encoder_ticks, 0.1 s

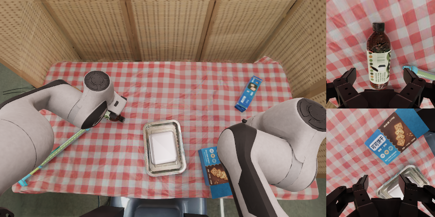R joints -15 -23 10 -149 13 126 62, 402 -267 256, 2 11 -99, -86 51 4, 55. L joints -7 13 4 -133 25 147 42, 539 246 124, 9 24 -97, -93 36 0, 85. Camera 267 -36 884, 36 2 -93, 8 -100 0
1873,1789,2159,350,2197,3487,2750,55,1969,2191,2088,537,2333,3725,2522,85

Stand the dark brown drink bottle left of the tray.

1871,1790,2159,349,2198,3488,2747,55,1979,2215,2093,559,2339,3733,2546,85
